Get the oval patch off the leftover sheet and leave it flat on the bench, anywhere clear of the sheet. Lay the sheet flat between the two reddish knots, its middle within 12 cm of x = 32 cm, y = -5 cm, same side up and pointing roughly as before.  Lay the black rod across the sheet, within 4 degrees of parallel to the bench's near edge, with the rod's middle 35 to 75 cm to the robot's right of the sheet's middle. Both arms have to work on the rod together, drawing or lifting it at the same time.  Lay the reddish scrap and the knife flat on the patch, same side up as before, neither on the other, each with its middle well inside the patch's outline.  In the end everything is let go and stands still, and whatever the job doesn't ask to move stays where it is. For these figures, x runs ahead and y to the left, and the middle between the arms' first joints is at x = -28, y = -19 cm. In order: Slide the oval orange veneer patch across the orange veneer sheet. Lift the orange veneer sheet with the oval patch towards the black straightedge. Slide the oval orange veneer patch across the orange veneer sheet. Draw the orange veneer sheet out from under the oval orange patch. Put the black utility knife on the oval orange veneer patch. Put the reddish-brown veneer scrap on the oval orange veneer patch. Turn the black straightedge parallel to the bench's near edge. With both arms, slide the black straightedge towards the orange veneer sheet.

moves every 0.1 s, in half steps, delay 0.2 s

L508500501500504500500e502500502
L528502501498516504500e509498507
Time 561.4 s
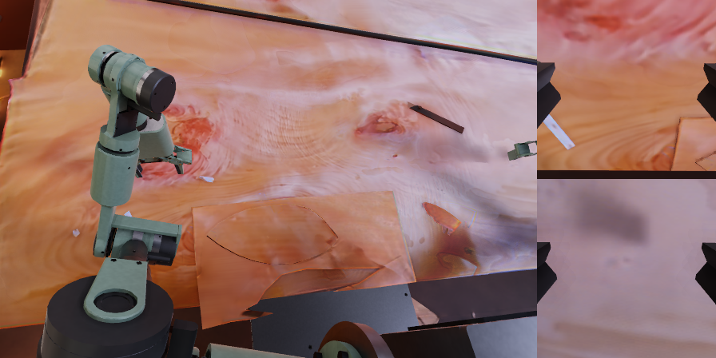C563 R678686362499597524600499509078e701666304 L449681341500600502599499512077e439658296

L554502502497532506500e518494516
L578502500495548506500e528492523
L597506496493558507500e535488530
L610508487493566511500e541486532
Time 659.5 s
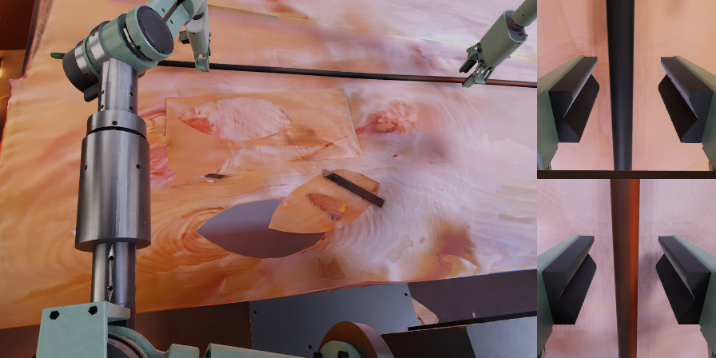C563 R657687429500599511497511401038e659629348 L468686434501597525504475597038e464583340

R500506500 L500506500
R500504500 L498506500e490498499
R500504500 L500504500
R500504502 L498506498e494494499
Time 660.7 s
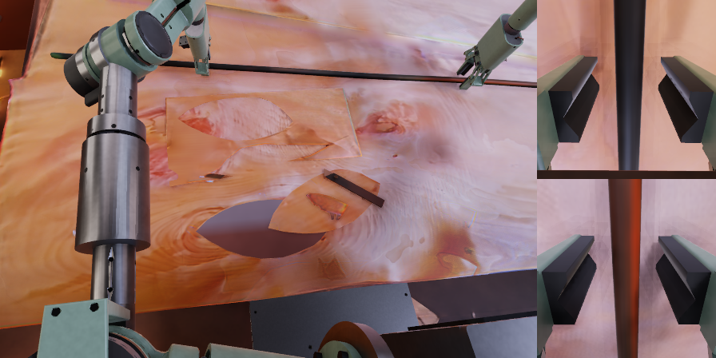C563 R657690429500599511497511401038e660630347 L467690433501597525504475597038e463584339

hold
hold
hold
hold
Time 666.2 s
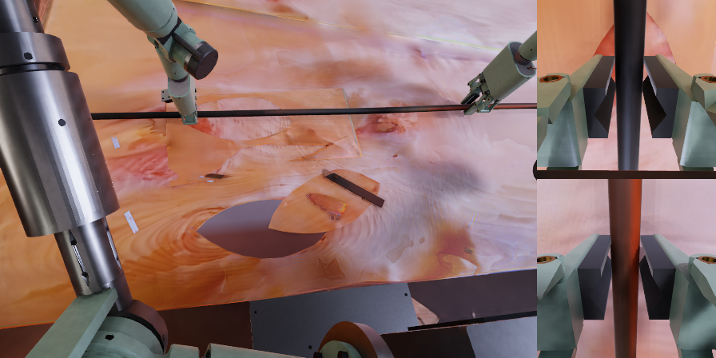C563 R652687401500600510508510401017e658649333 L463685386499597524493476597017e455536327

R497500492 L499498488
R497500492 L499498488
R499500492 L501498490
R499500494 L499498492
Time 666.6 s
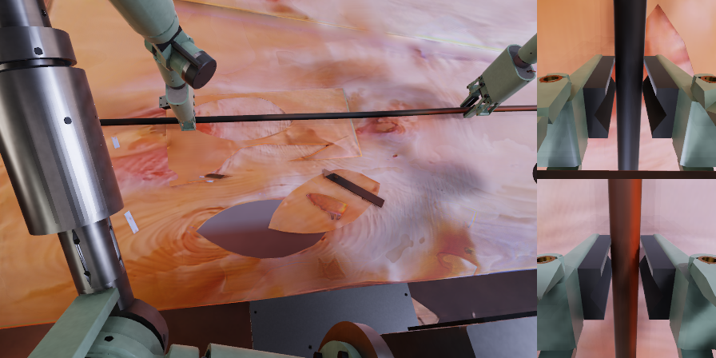C563 R651687399500600509509509401017e659650331 L462685382499597524492476597017e458534327

R498502496 L499500494
R498502498 L500504496
R500504498 L500506496
R500504498 L500506496
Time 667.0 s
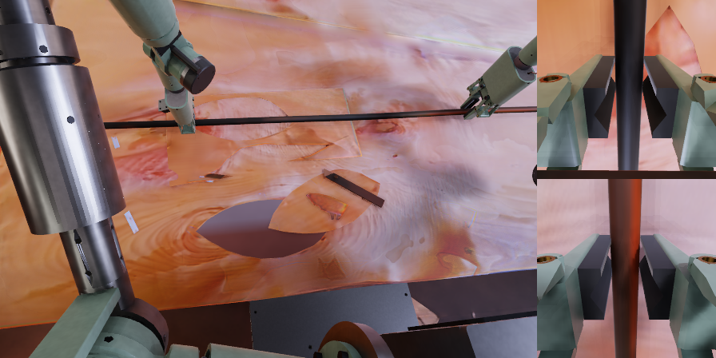C563 R651688398500600510509510401017e659651331 L462685380499597525492475597017e460533327

R500502498 L500504498500498500490
R500502498 L500504498
R498504498 L500504498
L500502498
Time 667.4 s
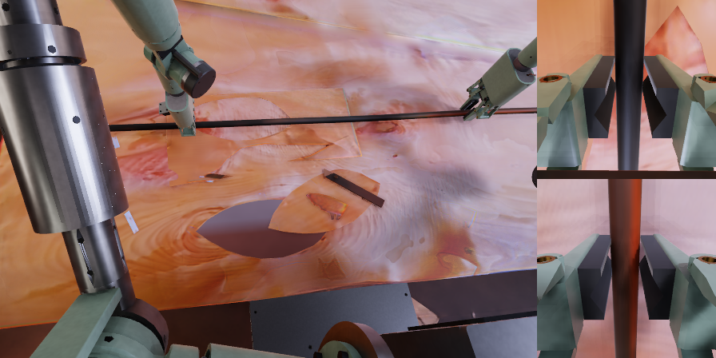C563 R651688397500600510510510401017e659652330 L462687379499597525492475597017e461533327

R500502500 L500502500
L500504502
R500502500 L500504502
R500504500 L500504502
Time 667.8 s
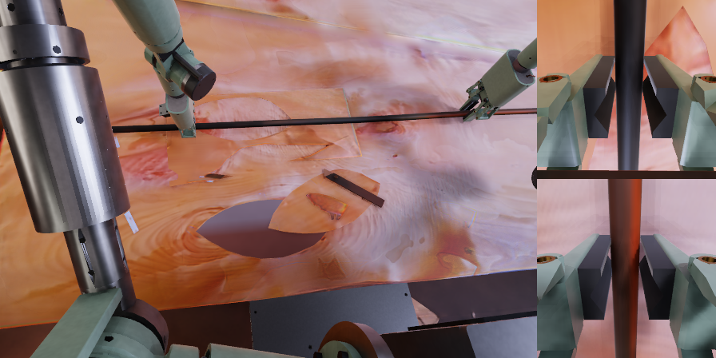C563 R651689397500600510510510401017e659652330 L462687379499597525491475597017e462534328

L500504502
R500502500 L500504500
R500502502 L500504500
R500502502 L500504502
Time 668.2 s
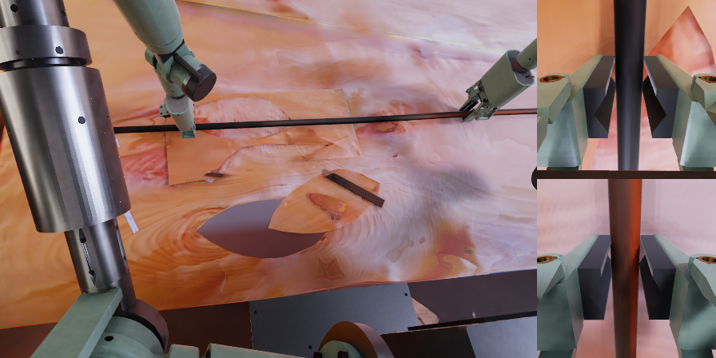C563 R651689397500600510510510401017e659652329 L462688379498597525491475597017e463534328

R500502500 L500504502
R500502502 L500504502
L502504502
hold
hold
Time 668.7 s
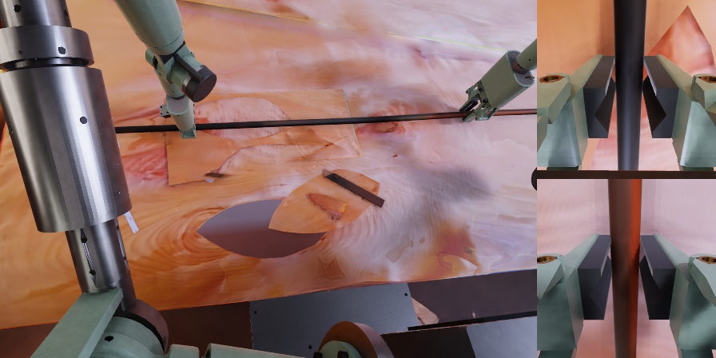C563 R651689397500599510510510401017e659653329 L462688379498597525492475596017e463535328

hold
R500500502502502500522 L500502500500500500522
R500500502502502500522 L500502502500500500522
R500500502500500500520 L500502502500500498519
R500500500498500500506 L500500500500500498506
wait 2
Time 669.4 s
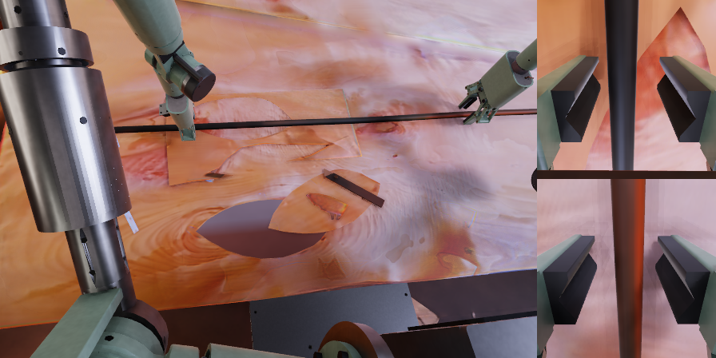C563 R650690398500599511508511401038e659653329 L461689380498597526492474596037e463535328

hold
R500488500 L500488500
R500476500 L500476500
R500472500 L500472500
R500472500 L502472502
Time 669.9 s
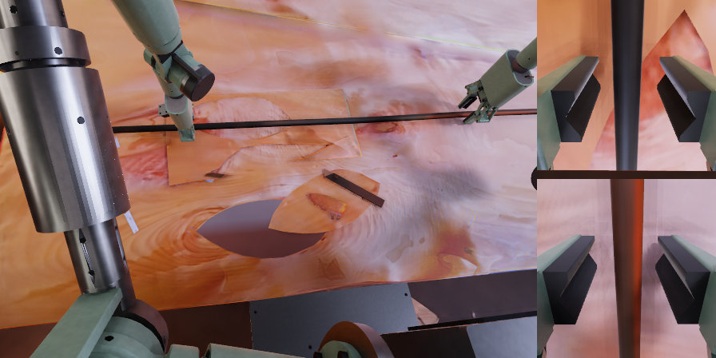C563 R650688397499600510508510401038e659652330 L461688379498597525492475597037e462534328

R502482500 L502482502
R502482502 L500480502
R500476500 L500474500
R500472500 L500470502
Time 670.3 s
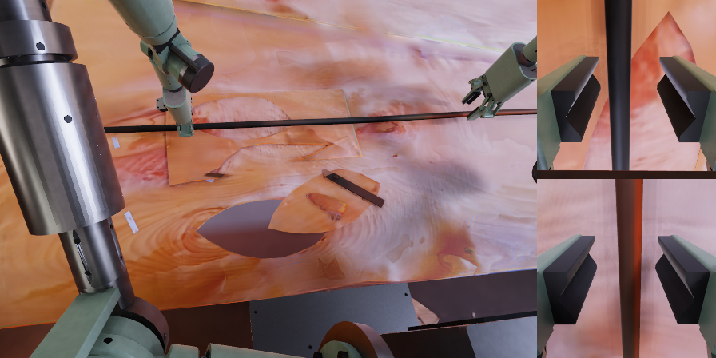C563 R650684397499600510508510401038e658650332 L461683379498597525492475596037e460530325

R500472502 L500470502
R500482502 L502482502
R500494500 L502494502
hold
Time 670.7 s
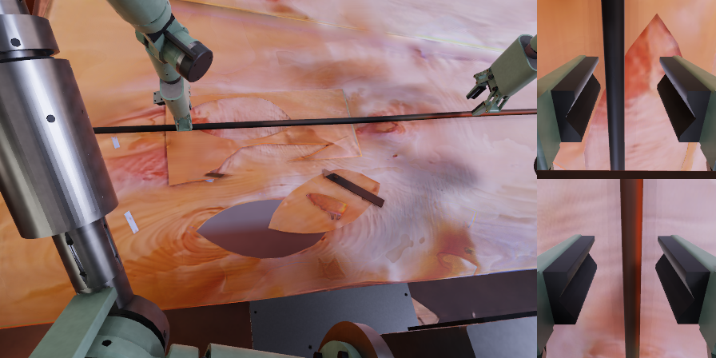C563 R649679397499600510508510401038e658647334 L461678379498597525492475596037e457527323

hold
hold
hold
hold
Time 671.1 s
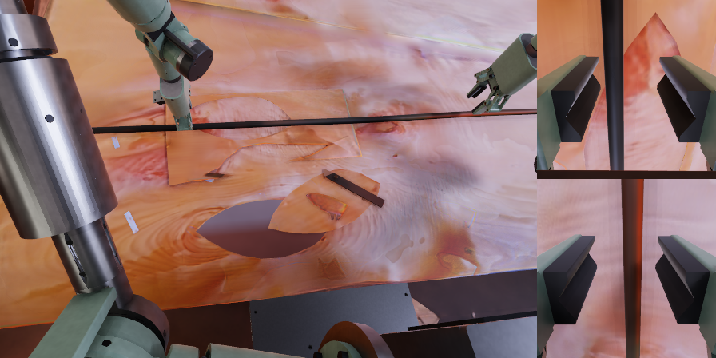C563 R649678397499600510508510401038e658647335 L461677379498597525492475596037e457526322

hold
hold
hold
hold
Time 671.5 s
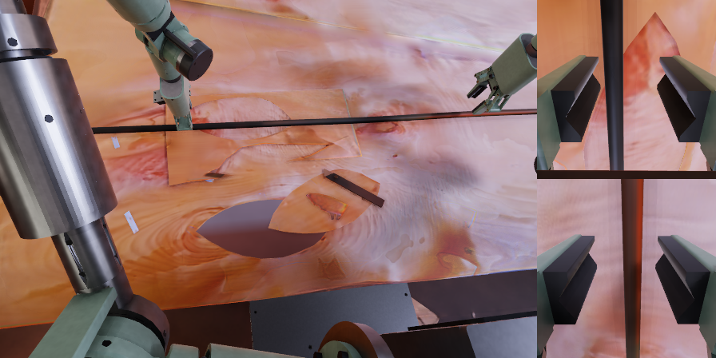C563 R649678397499600510508510401038e658647335 L461677379498597525492475596037e457526322

hold
hold
hold
hold
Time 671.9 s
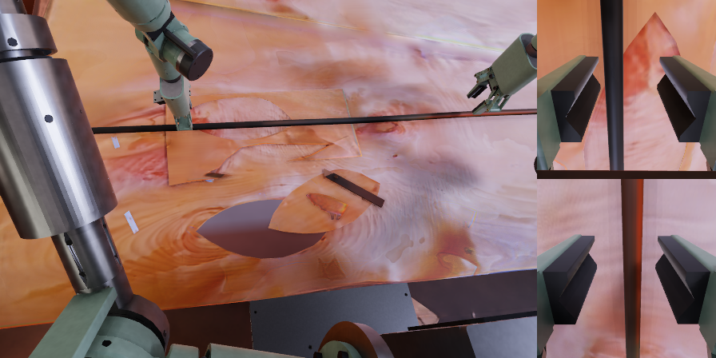C563 R649678397499600510508510401038e658647335 L461677379499597525492475596037e457526322

done
